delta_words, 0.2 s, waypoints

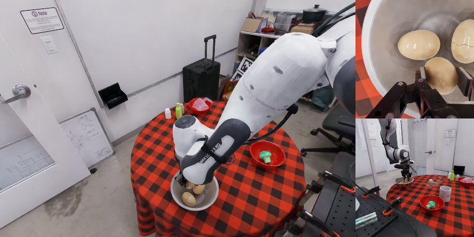R 3 696 425, 1 100 0, -72 1 -69, 45. Camera 760, -4 63 78, 100 7 0

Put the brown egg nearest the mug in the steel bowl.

R left 8 down 17 away 3 tipaway 0 close 40
